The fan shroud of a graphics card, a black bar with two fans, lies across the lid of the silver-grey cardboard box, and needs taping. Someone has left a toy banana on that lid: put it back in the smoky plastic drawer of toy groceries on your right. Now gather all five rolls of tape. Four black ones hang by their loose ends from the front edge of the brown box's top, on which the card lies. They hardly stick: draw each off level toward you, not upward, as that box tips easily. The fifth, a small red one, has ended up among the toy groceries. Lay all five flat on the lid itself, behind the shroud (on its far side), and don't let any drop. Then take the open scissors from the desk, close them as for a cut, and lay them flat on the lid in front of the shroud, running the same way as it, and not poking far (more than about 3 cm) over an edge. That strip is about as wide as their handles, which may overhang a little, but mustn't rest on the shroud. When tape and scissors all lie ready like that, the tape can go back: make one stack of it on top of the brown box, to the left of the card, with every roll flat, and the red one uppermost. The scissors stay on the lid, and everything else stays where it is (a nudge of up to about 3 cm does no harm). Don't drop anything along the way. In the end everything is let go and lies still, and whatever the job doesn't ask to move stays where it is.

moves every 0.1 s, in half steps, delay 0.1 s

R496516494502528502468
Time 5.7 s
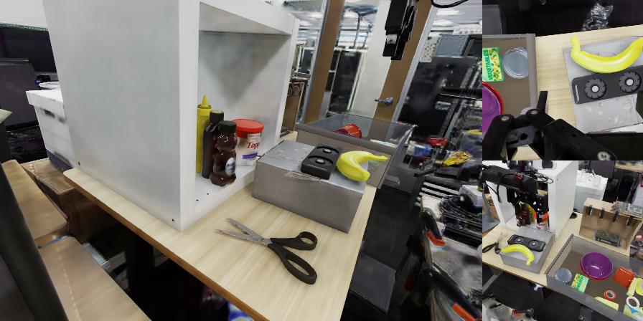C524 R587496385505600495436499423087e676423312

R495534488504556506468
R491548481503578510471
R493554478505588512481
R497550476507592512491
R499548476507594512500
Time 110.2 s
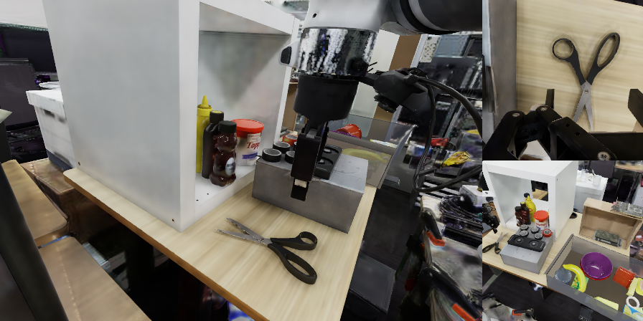C524 R535547328501600503461503408075e634418323

R477500487496498502500
R485500489
R492502494
hold
hold
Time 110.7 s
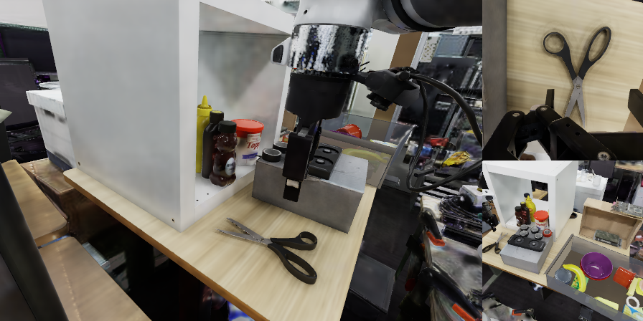C524 R531547326500600500462500408075e632419325

hold
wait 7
R500528504
R496558506500498500500
R496586504
R492606498
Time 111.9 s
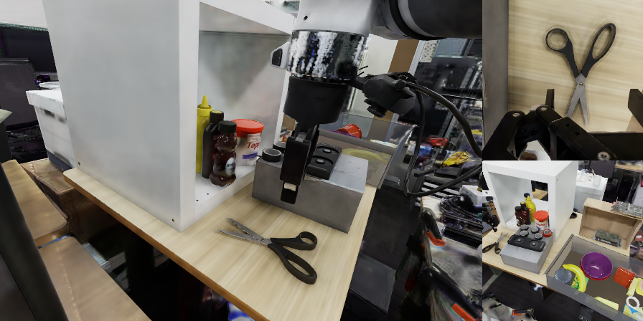C524 R531550328499600503462503407075e630419327

R490610493492498498500
R488602491492500498500
R490590493492500498500
R492576492494500498500
R493562490494500498500
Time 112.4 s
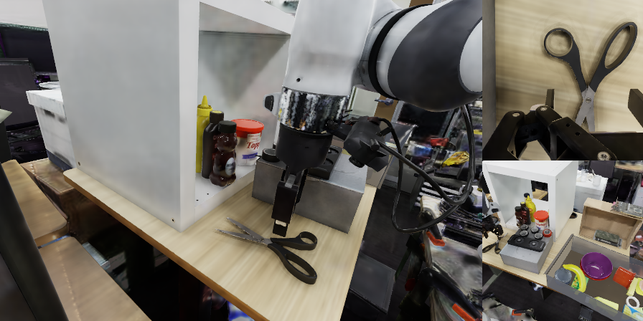C524 R530566329499600503463502407075e619423339

R491544489
R490536491
R492532494
R492532494
R494534494
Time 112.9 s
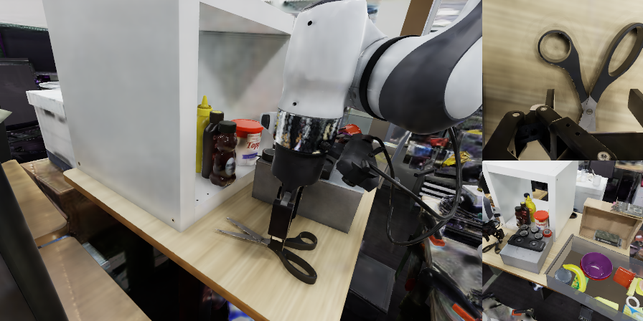C524 R530572328499600501463501407075e614426343

R494528496
R496528496
R496530496
R496526496
R496522496
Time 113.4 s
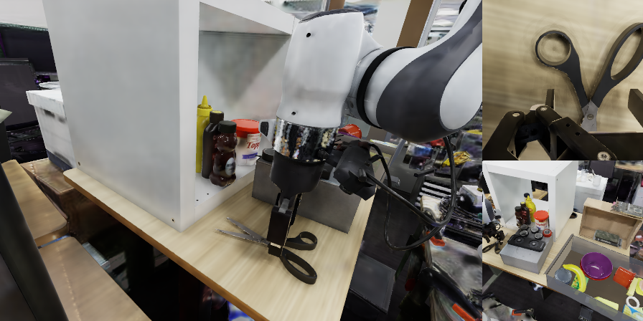C524 R530575328499600501463500407075e611428344

R496518496
R494514498
R496514498
R496514498
R498514498
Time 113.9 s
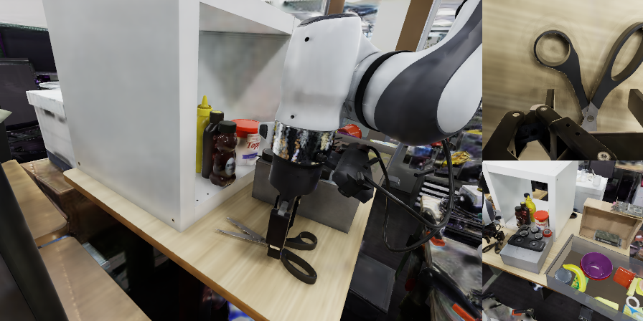C524 R530576328499600501463500407075e610429345

R498510498
R498506498
hold
hold
hold
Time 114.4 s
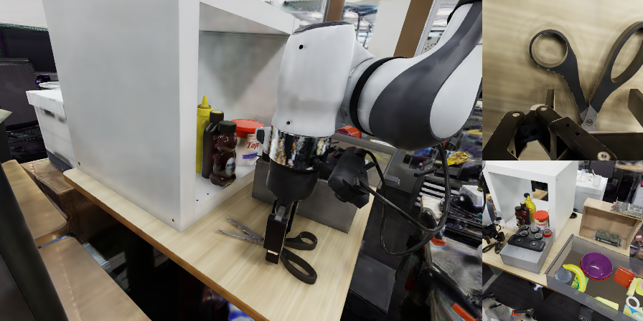C524 R529578327500600500463500407075e608430346

R502496502
R502498502
R502498502
R502498502
R502498502
R502498502
R502498502
R502498502502500500460
R502498502502500500460
R502498502500500500460
R502498500500500500460
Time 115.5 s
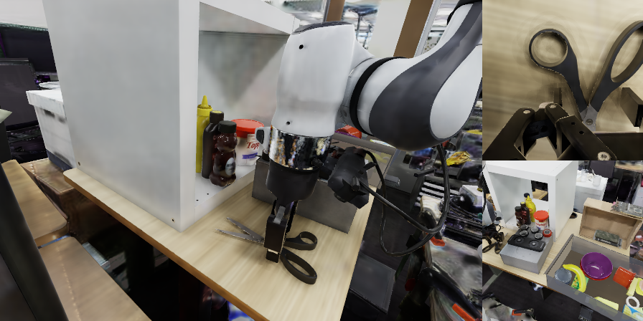C524 R529578327500600500463500407057e608430346

R502498500500500500460
R502498500500500500460
R502498500500500500466
R502498500500500500476
R504498500500500500477
